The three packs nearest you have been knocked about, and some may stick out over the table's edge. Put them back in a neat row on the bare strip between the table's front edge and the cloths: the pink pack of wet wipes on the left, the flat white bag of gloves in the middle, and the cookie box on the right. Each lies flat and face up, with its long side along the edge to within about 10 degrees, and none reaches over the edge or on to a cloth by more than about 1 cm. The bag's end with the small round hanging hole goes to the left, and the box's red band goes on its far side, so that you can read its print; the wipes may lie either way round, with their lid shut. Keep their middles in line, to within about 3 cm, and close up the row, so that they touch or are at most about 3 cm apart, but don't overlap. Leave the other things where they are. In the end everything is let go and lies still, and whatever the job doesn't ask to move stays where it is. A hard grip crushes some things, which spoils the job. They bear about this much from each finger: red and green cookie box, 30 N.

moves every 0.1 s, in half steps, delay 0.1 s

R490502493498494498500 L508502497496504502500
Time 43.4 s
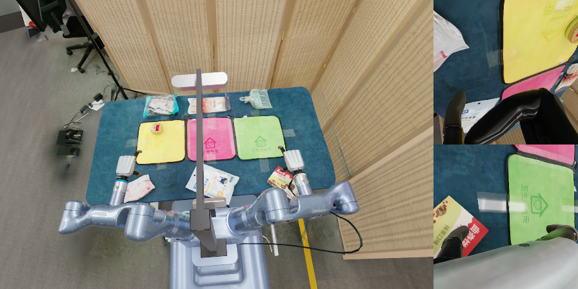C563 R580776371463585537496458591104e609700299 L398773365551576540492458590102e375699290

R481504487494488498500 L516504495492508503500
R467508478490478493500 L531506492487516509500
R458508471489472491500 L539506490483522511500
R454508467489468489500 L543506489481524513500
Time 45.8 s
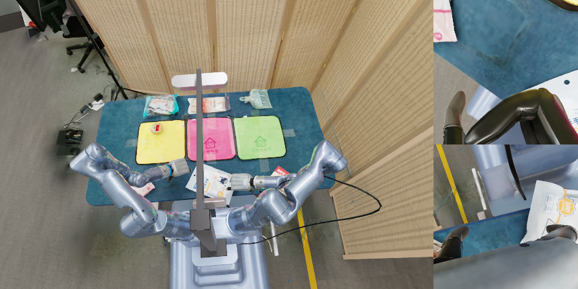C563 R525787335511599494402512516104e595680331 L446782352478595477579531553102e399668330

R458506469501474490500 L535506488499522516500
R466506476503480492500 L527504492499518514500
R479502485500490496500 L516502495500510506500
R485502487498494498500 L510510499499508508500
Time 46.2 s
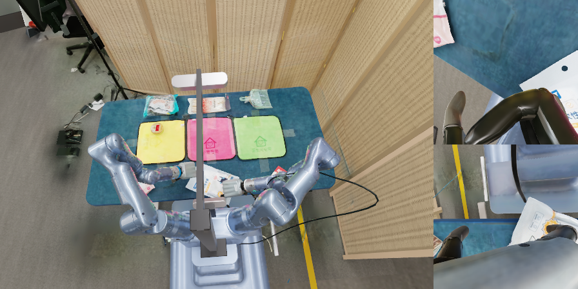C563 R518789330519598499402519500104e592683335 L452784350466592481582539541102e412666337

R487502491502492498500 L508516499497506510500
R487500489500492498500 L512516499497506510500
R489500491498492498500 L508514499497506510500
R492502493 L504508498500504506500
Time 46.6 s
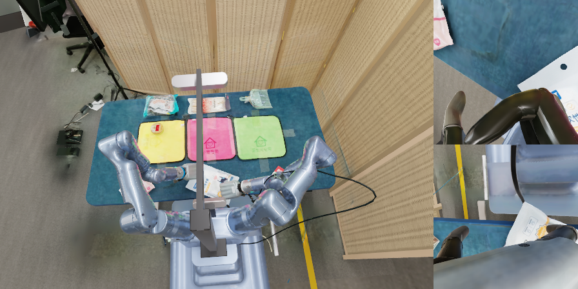C563 R516789328520598501402520495104e590684337 L454786349459589481581545537102e419667341

R496502498 L502508500500502504500
L500512500498500506500
L502514502498500506500
L500510500
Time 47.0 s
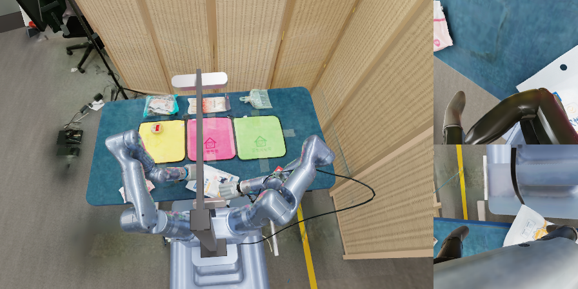C563 R515789328521598501402521493104e589684338 L455788349456587481580548536102e424667342

L500504500
hold
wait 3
L500504500
L500508500
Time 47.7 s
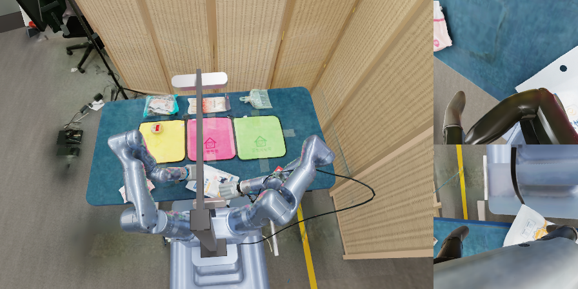C563 R515789328521598501402521493104e589684338 L455789350455587480580549535102e425668343

L498512500
L498514500
L498514500
L500514500
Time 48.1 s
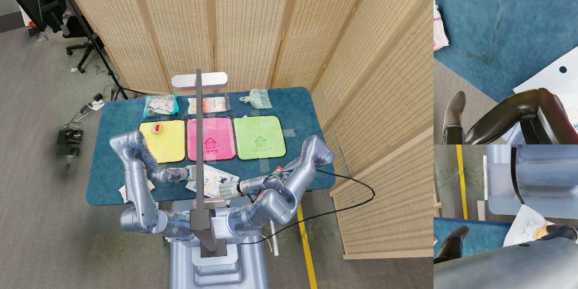C563 R515789328521598501402521493104e589684338 L455792349455587480579549535102e425671344

L498514500
L498512500
L498514502
L500514502
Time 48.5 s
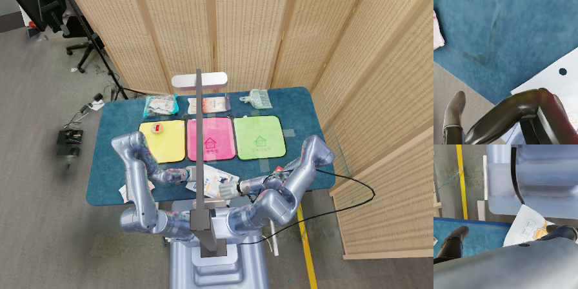C563 R515789328521598501402521493104e589684338 L455794349455587480579549535102e426673344

L500512500
L500512500
L500500500
L500500500
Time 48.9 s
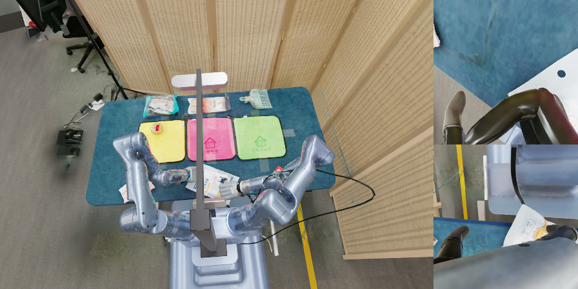C563 R515789328521598501402521493104e589684338 L455796349455587480579549535102e426675345

L500500500
L498498500
L498496500
hold
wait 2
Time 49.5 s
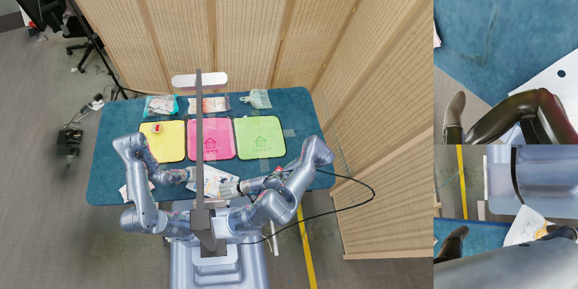C563 R515789328521598501402521493104e589684338 L455796349455587480579549535102e426675345

L498500494
L497500488
L497504488
L495506488
L495504484
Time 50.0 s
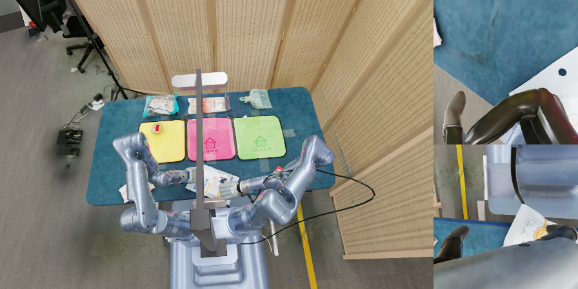C563 R515789328521598501402521493104e589684338 L454796348455587481580549535102e426676345

L495504484
L495504488
L497506492
L496506494
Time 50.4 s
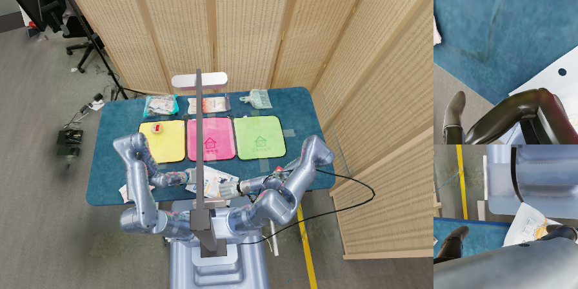C563 R515789328521598501402521493104e589684338 L454796347455587481580549536102e425676345

L496504494
L496504494
L496504494
L496504494
L496504494
L496504494
L496504494
L496504494
L496504494
R503506482500502498500 L496504494
R508514462500504496500 L496504494
R507530446496508496500 L496504494
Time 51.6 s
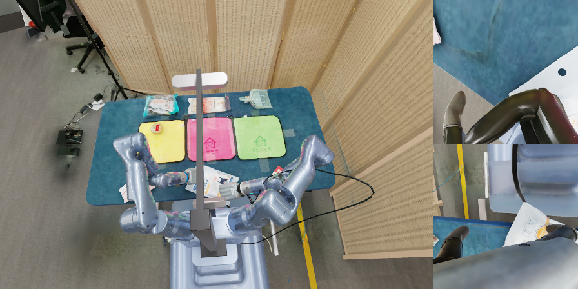C563 R516790326522598503403522493104e589686339 L454796347455587481580549536102e425677345

R505544450496508496500 L496504494
R502544468496504498500 L496504494
R499540488 L496504494
R503526512 L496502494
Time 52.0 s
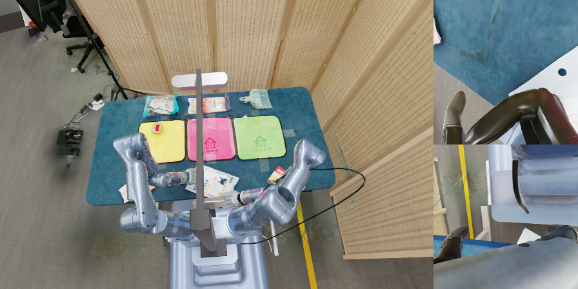C563 R517798319525597501403525496104e586695341 L454796347455587481580549536102e425677345

R509512521 L496502494
R516502531 L496502494
R524500534 L496504494
R526500536 L496504494
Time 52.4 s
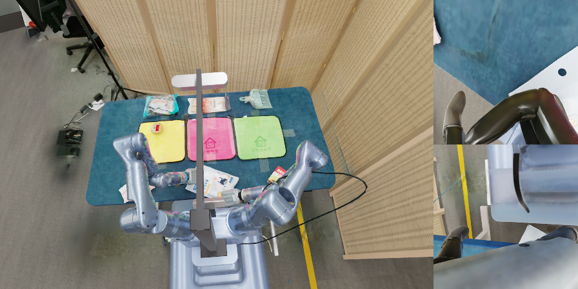C563 R519801322524597500403524496104e588695339 L454796347455587481580549536102e425677345

R527502540 L497502492
R527502544 L497504492
R525500544 L497504492
R523500546 L497504492
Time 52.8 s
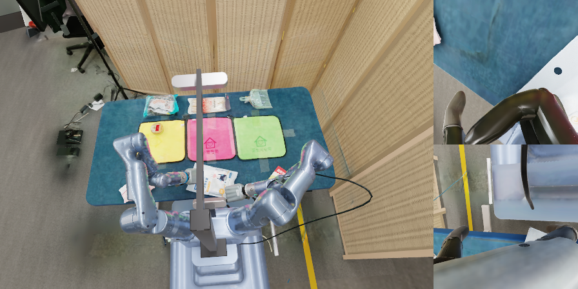C563 R523801328524597498403524497104e591692337 L454796347455587481580549536102e425677345

R521500543 L497504490
R519500545 L497504490
R517500545 L497504490
R514500539 L497504490
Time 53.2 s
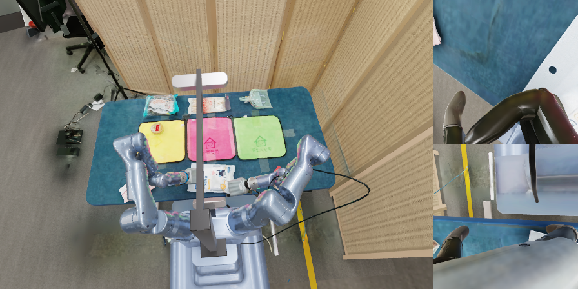C563 R527801336524597499403524497104e586687341 L454796347455587481580548536102e425677345

R512500535 L497504490
R509494517 L497504490
R506490504 L497504490
R502474494 L497504490
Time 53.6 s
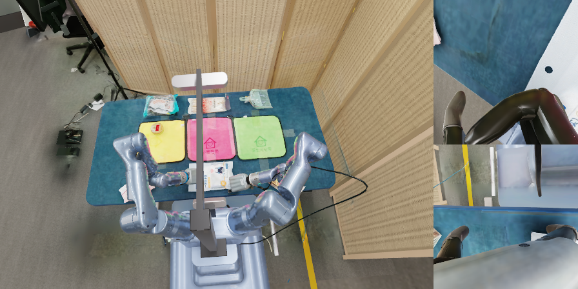C563 R529801341524597501403524496104e584685343 L454796347455587481580548536102e425677345

R503462492 L497504490
R502462498 L497504490
R504468502 L497504490
R504484500 L497504490
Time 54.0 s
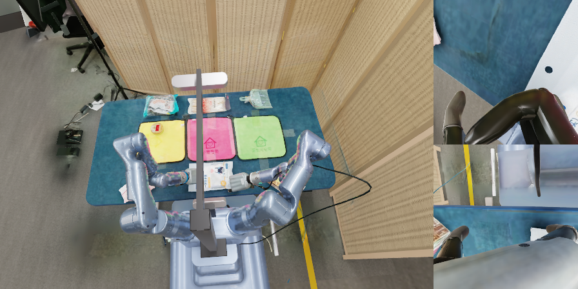C563 R529794340524597501403524496104e584678341 L454796347455587481580548536102e425677345

R502494500 L497504490
L497504490
L497506490
L497506490
L497504490
L497504490
L497504490
R502490500500502500500 L497492490
R504478500498504500500 L497480490
